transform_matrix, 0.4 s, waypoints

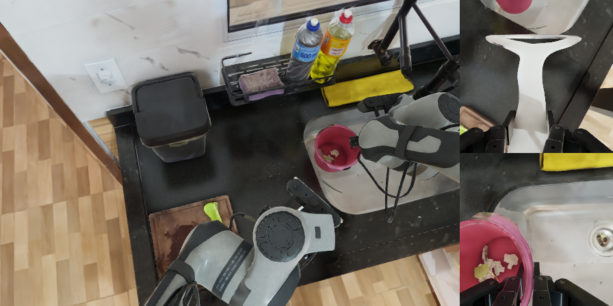R 547 -425 90, 27 14 -95, 0 -99 -14, 13. L 336 -128 205, 14 -25 -96, -86 -50 0, 41. Camera 221 41 1033, 38 -10 -92, -24 -97 0
right matrix: 0.964 -0.003 0.265 0.547 -0.041 -0.990 0.138 -0.425 0.262 -0.144 -0.954 0.090; gripper: 0.013
left matrix: 0.483 -0.864 0.142 0.336 -0.828 -0.503 -0.247 -0.128 0.285 0.002 -0.959 0.205; gripper: 0.041

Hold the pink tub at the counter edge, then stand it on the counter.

right matrix: 0.963 -0.008 0.271 0.559 -0.045 -0.990 0.131 -0.346 0.267 -0.139 -0.954 0.091; gripper: 0.000
left matrix: 0.483 -0.864 0.142 0.336 -0.828 -0.504 -0.247 -0.128 0.285 0.001 -0.959 0.205; gripper: 0.002
